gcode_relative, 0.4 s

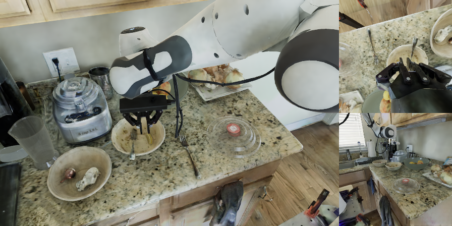R 554 287 125, -14 3 -99, 32 95 -2, 21. Camera 19 450 741, 65 -31 -69, -43 -90 0

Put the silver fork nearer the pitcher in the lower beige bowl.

G91 G1 X-27.9 Y-36.0 Z-0.3 A-1.4 B-4.8 C2.4 S26.0
